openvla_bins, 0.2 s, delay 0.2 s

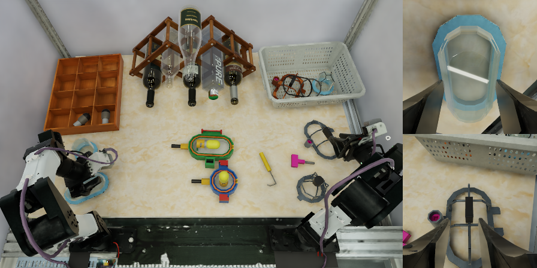R 444 9 959, -35 -72 60, 94 -29 20, 34. L -383 166 978, 27 36 89, 44 78 -45, 63. Camera 957, -4 -48 -87

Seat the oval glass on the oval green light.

128 128 128 128 128 128 95 129 121 117 128 128 128 64
